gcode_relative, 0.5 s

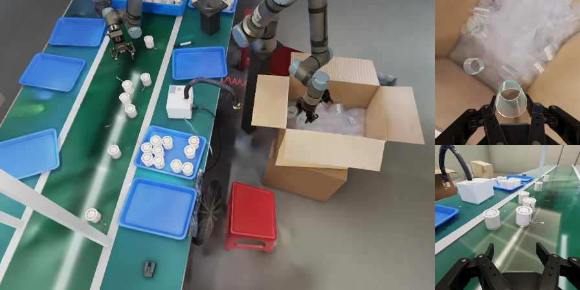R 605 -307 74, 29 82 -49, 94 -33 0, 81. L 150 680 114, 0 0 -100, 20 98 0, 58. Camera 1072 1026 1466, -31 -35 -88, -74 67 0

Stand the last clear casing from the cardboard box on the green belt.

T1 G91 G1 X0.0 Y0.0 Z0.0 A0.0 B0.0 C0.0 S81.6
T2 G91 G1 X33.6 Y-72.1 Z111.2 A0.0 B0.0 C-7.0 S57.4
